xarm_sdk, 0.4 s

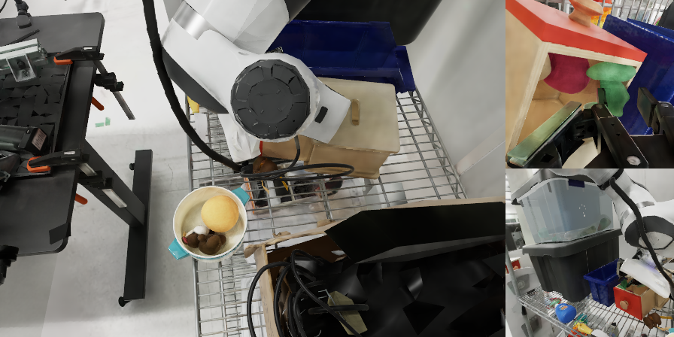R 752 -26 109, 19 65 -73, -28 75 60, 36. Camera 658 -428 584, 3 45 -89, 100 -6 0
arm.set_servo_cartesian([752.4, -26.0, 109.1, 140.8, 19.1, -174.6])
arm.set_gripper_position(347)

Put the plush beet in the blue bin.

arm.set_servo_cartesian([762.4, -18.8, 94.5, 142.0, 18.6, -175.7])
arm.set_gripper_position(350)
